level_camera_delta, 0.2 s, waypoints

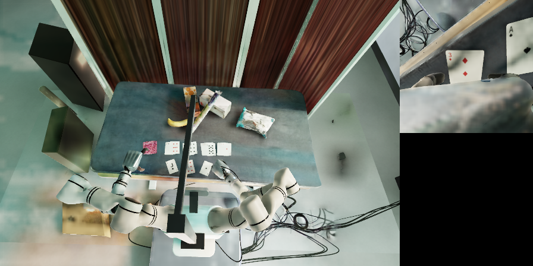R 113 1313 435, 11 99 13, -79 1 61, 70, tips -24 81 140, -31 140 144, -31 81 87, -46 85 74, -65 86 72. L -327 1168 451, 45 85 28, 21 -41 89, 100, tips 8 67 148, 18 157 145, 23 83 92, 38 90 76, 56 92 67. Camera 1329, -1 88 47, 100 2 0

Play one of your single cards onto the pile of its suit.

R499507498499500501496t500500500i500500500
